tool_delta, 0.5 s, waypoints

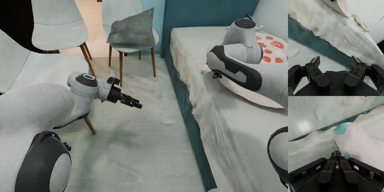R 393 505 682, 10 94 33, 27 -34 90, 1. L -19 567 524, 90 43 -7, 19 -54 -82, 80. Camera 1008, 1 70 72, 100 -1 0

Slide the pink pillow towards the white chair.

R507498446492497504524 L559476566484536474495
